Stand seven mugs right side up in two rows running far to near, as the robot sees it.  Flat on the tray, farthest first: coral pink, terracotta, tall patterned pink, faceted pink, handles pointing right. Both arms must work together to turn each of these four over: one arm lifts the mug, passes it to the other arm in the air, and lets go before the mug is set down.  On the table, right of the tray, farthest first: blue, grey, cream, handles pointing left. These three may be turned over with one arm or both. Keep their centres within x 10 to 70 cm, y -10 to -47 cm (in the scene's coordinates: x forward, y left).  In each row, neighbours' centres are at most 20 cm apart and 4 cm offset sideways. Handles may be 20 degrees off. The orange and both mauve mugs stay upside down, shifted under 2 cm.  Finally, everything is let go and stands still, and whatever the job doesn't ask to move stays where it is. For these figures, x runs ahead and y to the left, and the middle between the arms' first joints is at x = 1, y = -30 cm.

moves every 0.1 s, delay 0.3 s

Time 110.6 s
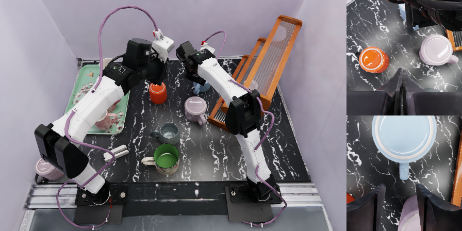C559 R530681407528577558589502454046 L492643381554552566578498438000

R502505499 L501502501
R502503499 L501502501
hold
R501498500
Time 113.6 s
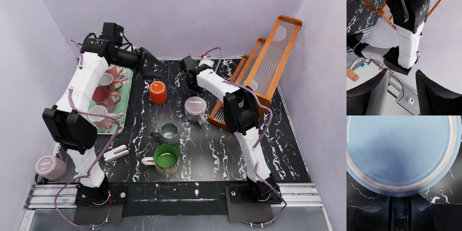C559 R533703412531576557588500452016 L490631374587546516531423555039

R507437497502499497490 L502496496496503497500
R507413500506499498490 L502496496496503497500
R505383508522500502490 L501496495496503497500
R505359512536502505490 L501496495496503497500
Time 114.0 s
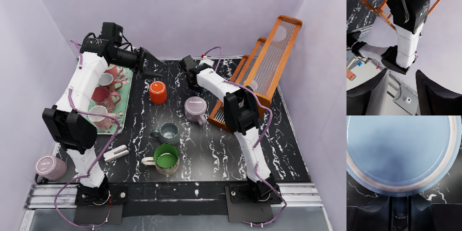C559 R535701409533578553588495453016 L490631374587546516530423556039

R504344505550508512490 L501497496496502498500
R500328503563514519490 L501498496497502498500
R492334494568517529490 L501498497
R481346487569518537490 L501499498
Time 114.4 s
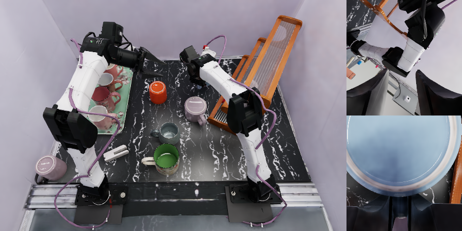C559 R536682409531573561589501454016 L490630374588545514530424557039

R471372477564514544490
R468390471558511549490
R465406465552507553490
R464410459549503556490
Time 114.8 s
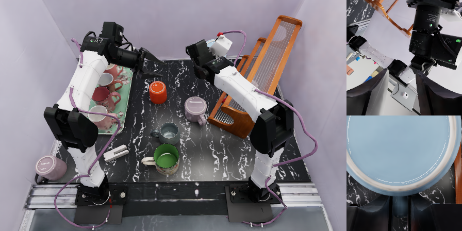C559 R533651403527542587580540456016 L490630373589544512529424559039

R462414452545499559490
R461416446541494561490
R461421440536490562490
R462427436532486562490
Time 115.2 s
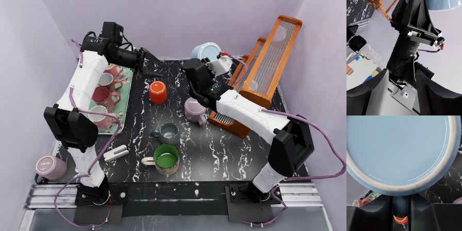C559 R522647392518524595564571470016 L490630373589544512529424559039

R465435431527482559490
R467442428523479557490
R474447430518479551490
R480449432514479547490
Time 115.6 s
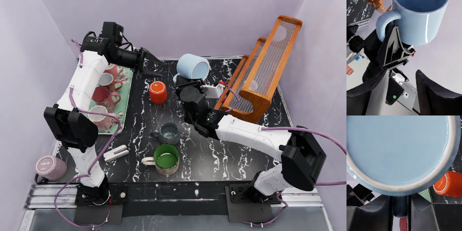C559 R507644375499508600533594493016 L490630373589544512529424559039

R488451444511482539490
R494453454509485533490
R499457471507490524490
R501463482505494516490
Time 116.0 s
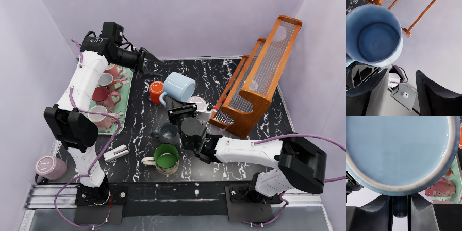C559 R494649353477497597504600504016 L490630373589544512529424559039

R502462489505496514490
R502460490505496515490
R502460490505496515490
R502460490505496515490
